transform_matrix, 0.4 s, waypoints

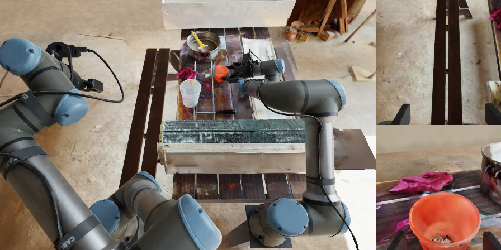R 806 -191 58, 27 87 -41, 95 -30 -1, 88. L 378 364 416, 48 -1 -88, -1 -100 0, 87. Camera -122 24 997, 52 0 -85, -1 -100 0
right matrix: 0.129 0.954 0.272 0.806 0.388 -0.301 0.871 -0.191 0.913 -0.007 -0.409 0.058; gripper: 0.088
left matrix: 0.878 -0.007 0.478 0.378 -0.005 -1.000 -0.005 0.364 0.478 0.002 -0.878 0.416; gripper: 0.087

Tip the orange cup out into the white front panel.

right matrix: 0.128 0.954 0.272 0.811 0.388 -0.300 0.871 -0.174 0.913 -0.006 -0.408 0.050; gripper: 0.048
